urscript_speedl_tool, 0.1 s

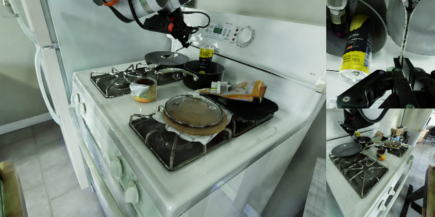R 102 192 815, 47 81 34, -64 4 77, 12. Camera 348, 2 53 85, 100 -4 0

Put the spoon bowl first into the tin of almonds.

speedl(in_tool([-0.003, -0.119, -0.048, 0.16, -0.46, 0.23]), a=5)
rq_move(255)
